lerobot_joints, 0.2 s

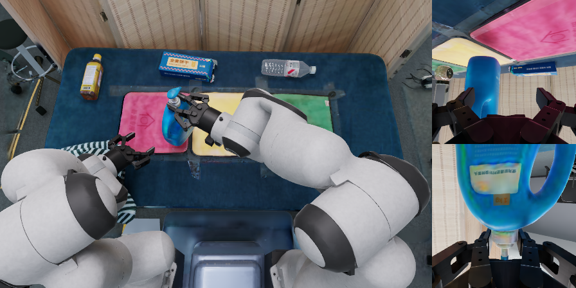R joints 55 0 -22 -142 148 126 -27, 470 163 296, 51 86 -5, -86 51 -2, 33. L joints 15 -8 15 -167 -103 124 -68, 396 291 145, 73 -53 -43, 58 82 -2, 85. Camera -38 15 1141, 40 2 -92, 3 -100 -1
{"right_j1.pos": 55.4, "right_j2.pos": 0.4, "right_j3.pos": -21.5, "right_j4.pos": -142.4, "right_j5.pos": 148.0, "right_j6.pos": 125.6, "right_j7.pos": -27.1, "right_grip.pos": 39, "left_j1.pos": 15.1, "left_j2.pos": -8.4, "left_j3.pos": 15.2, "left_j4.pos": -167.1, "left_j5.pos": -102.5, "left_j6.pos": 124.1, "left_j7.pos": -68.3, "left_grip.pos": 100}

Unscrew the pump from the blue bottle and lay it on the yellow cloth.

{"right_j1.pos": 57.6, "right_j2.pos": 11.2, "right_j3.pos": -19.3, "right_j4.pos": -133.9, "right_j5.pos": 156.8, "right_j6.pos": 126.0, "right_j7.pos": -30.0, "right_grip.pos": 0, "left_j1.pos": 16.3, "left_j2.pos": -10.1, "left_j3.pos": 16.2, "left_j4.pos": -168.0, "left_j5.pos": -102.0, "left_j6.pos": 124.4, "left_j7.pos": -67.8, "left_grip.pos": 100}
